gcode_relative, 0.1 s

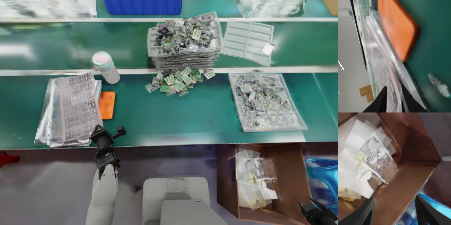R 87 -631 -66, 56 -16 -81, 54 -67 51, 49. L 467 394 63, 78 47 -40, -39 -13 -91, 16. Camera 294 72 715, 35 -3 -94, -3 -100 2

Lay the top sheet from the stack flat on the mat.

T1 G91 G1 X0.0 Y0.0 Z0.0 A0.0 B0.0 C0.0 S49.9
T2 G91 G1 X-0.4 Y-0.1 Z-0.9 A-0.4 B0.3 C0.1 S0.0
